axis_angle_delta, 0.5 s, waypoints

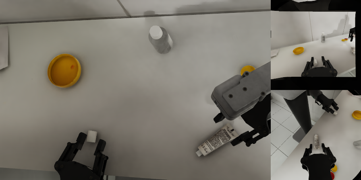R 245 -164 54, -44 60 -67, 80 60 1, 39. L 212 81 36, 96 -26 -10, -27 -96 -2, 33. Camera 160 -194 701, 21 28 -94, 7 -96 -27

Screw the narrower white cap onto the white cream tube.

right rotation: -0.01 -0.90 -0.43 0.1; gripper: 4.0
left position: -0.6 1.2 0.0; rotation: -0.28 0.13 0.95 2.1; gripper: 3.2
